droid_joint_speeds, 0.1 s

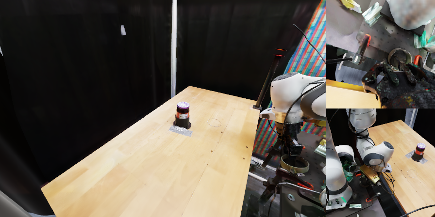R joints 5 1 -3 -173 3 153 -25, 187 10 14, -39 0 -92, -39 91 16, 36. Camera 351 655 486, 56 -65 -52, -77 -64 -1

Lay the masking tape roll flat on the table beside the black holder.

[0.01, 0.12, 0.01, -0.02, 0.05, 0.14, -0.03, 0.60]
